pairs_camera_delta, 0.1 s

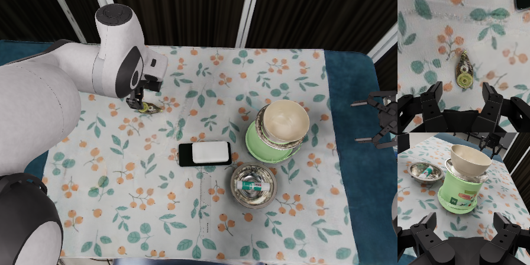R 419 -27 748, -89 11 44, -9 -99 6, 85. L -168 -110 842, -2 36 93, -21 91 -35, 61. Camera 834, 1 -36 -93

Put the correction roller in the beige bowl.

R: position x=+0 y=+0 z=+0 grip=+1 | L: position x=-1 y=+3 z=-1 rotation rx=+0.0 ry=-0.1 rz=+0.0 grip=+1
